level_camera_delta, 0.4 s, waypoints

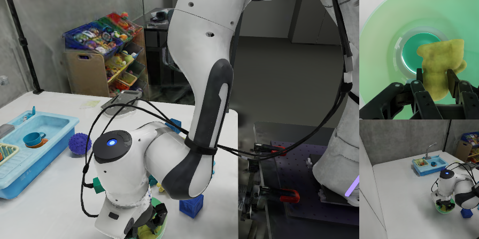R -91 602 378, 7 99 15, 92 -12 37, 37. Camera 646, 0 54 84, 100 0 0

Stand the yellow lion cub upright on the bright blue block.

R497474505500500500463
